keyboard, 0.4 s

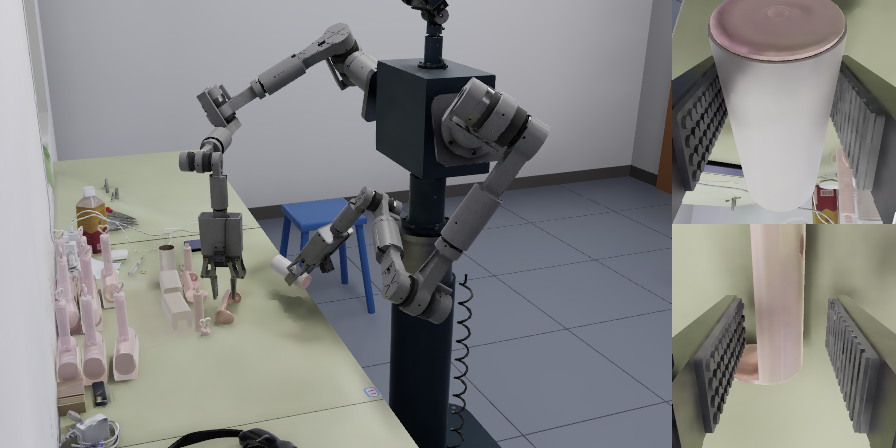R -268 804 1721, 0 100 1, -100 0 5, 35. L -95 779 1762, -49 76 43, -64 3 -77, 41. Base. Camera 846, 0 34 94, 100 0 0

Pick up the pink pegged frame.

R> f4 L> a6 f9 w17 k3 q2 l3 x11
